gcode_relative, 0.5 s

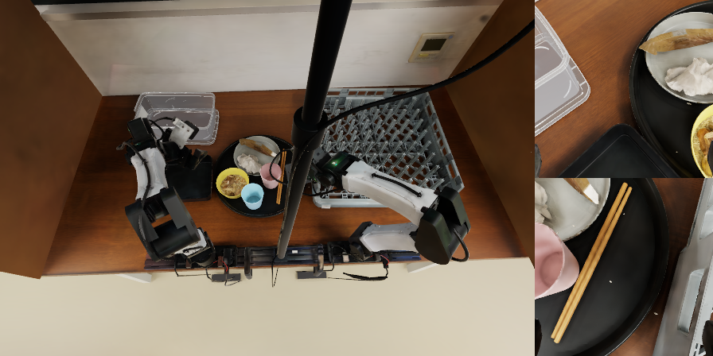R 246 -78 152, 54 15 -83, 23 -97 -3, 94. L 328 281 190, 62 -44 -65, -64 -76 -10, 94. Camera -191 42 916, 47 0 -88, -3 -100 -2

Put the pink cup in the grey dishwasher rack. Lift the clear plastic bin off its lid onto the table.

T1 G91 G1 X16.8 Y76.7 Z-22.6 A-10.0 B29.9 C-3.7 S94.2
T2 G91 G1 X81.8 Y75.0 Z-42.6 A29.5 B17.8 C-21.4 S73.3
